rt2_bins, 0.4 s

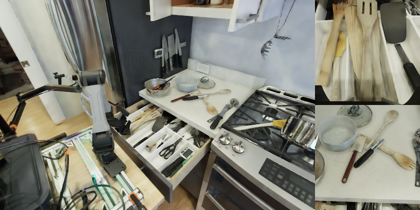R 222 203 -115, 74 -9 -67, -10 -99 2, 50. Camera -130 -489 626, 55 60 -58, 72 -69 -3

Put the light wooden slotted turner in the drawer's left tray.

0 119 128 170 128 128 128 83
